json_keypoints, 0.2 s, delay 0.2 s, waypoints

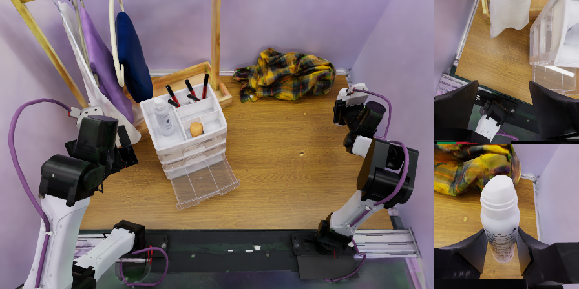R 469 -431 131, 97 1 -25, 6 -97 21, 43. L 169 317 309, 66 25 -71, 36 -93 0, 84. Camera -160 45 958, 50 -1 -87, -1 -100 0
{"right": {"points": [352.7, -432.3, 160.2, 467.1, -400.6, 124.0, 471.0, -461.8, 137.4]}, "left": {"points": [90.0, 286.8, 393.9, 187.6, 268.3, 308.8, 150.2, 365.7, 308.6]}}

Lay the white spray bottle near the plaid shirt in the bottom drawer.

{"right": {"points": [320.3, -377.7, 194.1, 426.9, -344.2, 144.1, 438.1, -387.6, 162.3]}, "left": {"points": [89.8, 287.3, 394.4, 187.8, 268.8, 309.3, 149.6, 367.2, 309.4]}}
